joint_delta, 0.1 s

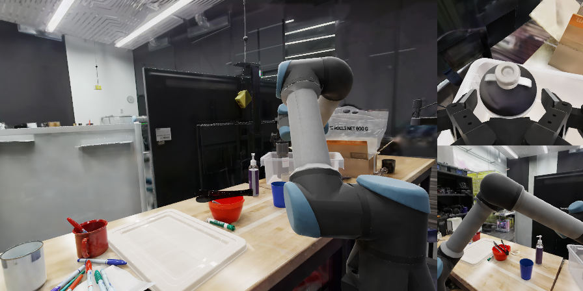R joints -231 -52 79 -161 -90 0, 638 -588 221, 43 -56 -71, -79 -62 1, 85. Camera -100 543 361, 76 -64 -10, -64 -76 -4

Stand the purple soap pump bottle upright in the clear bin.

R501440545513500500501
